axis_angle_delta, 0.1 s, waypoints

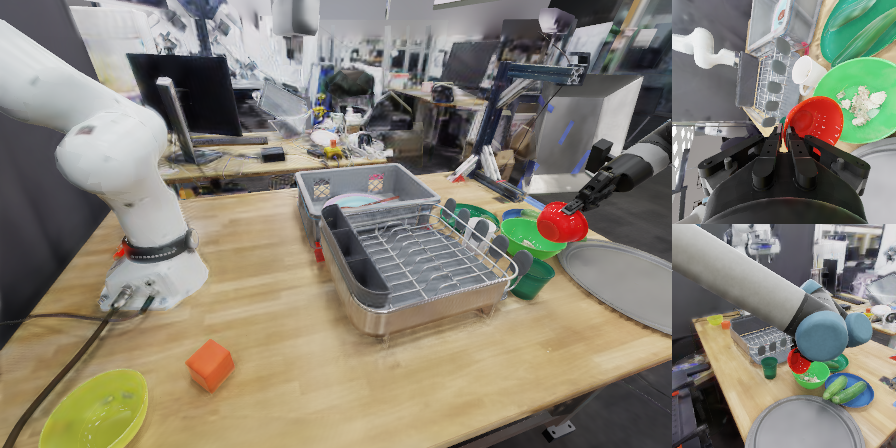R 570 -107 186, -1 82 -57, 21 -56 -80, 6. Camera 196 577 500, 80 -24 -55, -28 -96 1

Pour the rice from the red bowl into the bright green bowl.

position: -2.7 1.0 -0.7; rotation: -0.96 -0.21 0.17 20.8; gripper: 0.0
